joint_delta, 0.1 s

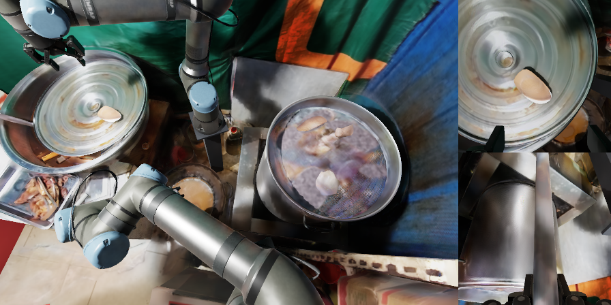R joints 218 -90 106 -77 -131 -51, -195 -26 1012, 73 14 -67, -19 98 0, 24. L joints 93 -78 -89 -102 88 99, -401 466 1158, 1 5 -100, 99 -11 1, 80. Camera -84 -218 1749, 12 34 -93, 94 -33 0

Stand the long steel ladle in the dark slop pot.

R475552510411510460476 L500500500500500500501
